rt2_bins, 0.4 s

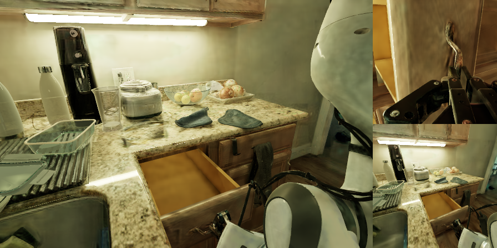R 356 454 -122, 83 -17 -54, -53 9 -84, 10. Camera 104 699 314, 78 -51 -36, -56 -83 -3

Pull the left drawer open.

0 117 130 128 128 128 129 255
